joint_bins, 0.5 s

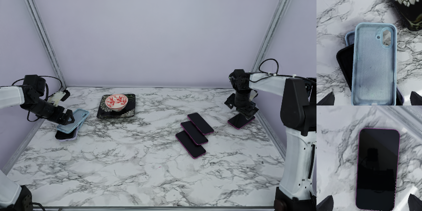R joints 5 120 94 -51 19 56, 457 -414 66, 26 -31 -91, -80 -61 -3, 90. L joints 7 92 62 -34 13 24, 380 411 94, 47 -16 -87, -33 -94 0, 94. Camera -180 -1 645, 76 -1 -65, 0 -100 1

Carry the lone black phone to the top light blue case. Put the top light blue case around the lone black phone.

127 134 131 134 129 127 242 128 129 128 127 128 128 255
